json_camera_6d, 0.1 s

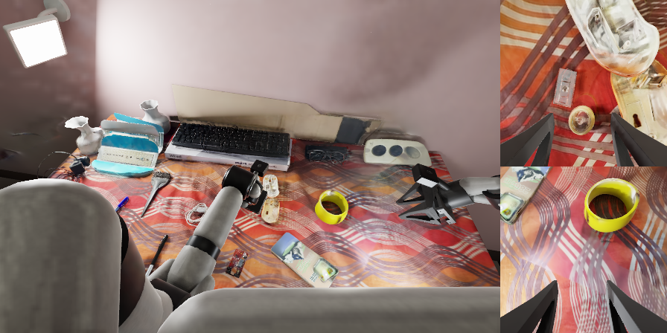R 387 108 625, -63 41 66, 26 -70 67, 41. L 9 112 779, 20 33 92, 89 34 -31, 47. Base. Camera 667, 0 -69 -72
{"right": {"position": [0.387, 0.108, 0.625], "rotation": [-0.734, -0.592, -0.332, 0.258, -0.696, 0.671], "gripper": 0.041}, "left": {"position": [0.009, 0.112, 0.779], "rotation": [0.415, -0.881, 0.228, 0.888, 0.337, -0.314], "gripper": 0.047}, "base": [0.000, 0.000, 0.000]}

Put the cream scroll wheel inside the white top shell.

{"right": {"position": [0.386, 0.108, 0.625], "rotation": [-0.734, -0.593, -0.330, 0.259, -0.695, 0.671], "gripper": 0.040}, "left": {"position": [0.010, 0.113, 0.783], "rotation": [0.415, -0.882, 0.224, 0.887, 0.338, -0.314], "gripper": 0.048}, "base": [0.000, 0.000, 0.000]}
